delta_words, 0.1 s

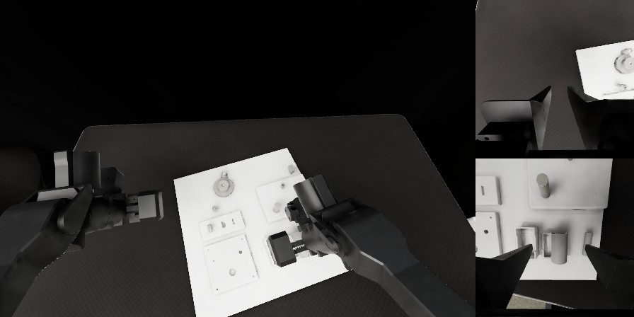R 139 545 123, -6 98 20, 96 0 29, 86. L -268 485 182, -6 91 42, 99 0 13, 26. Camera 605, -3 84 55, 100 3 0

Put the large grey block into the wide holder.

R close 1 L right 0 tipaway 0 open 1
